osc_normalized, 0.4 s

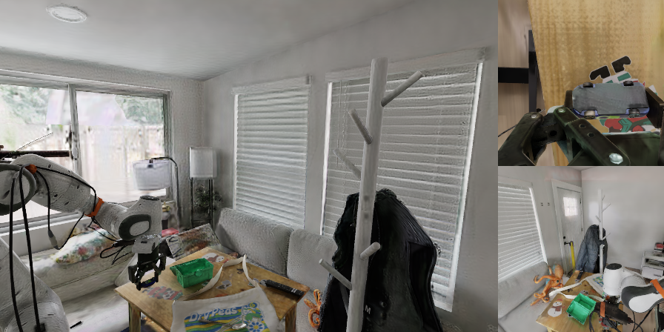R 347 203 35, 0 10 -100, 100 7 0, 68. Camera -49 -738 623, 70 71 -13, 71 -70 2

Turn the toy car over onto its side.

[-0.003, 0.003, 0.002, -0.456, -0.040, 0.005, 0.37]
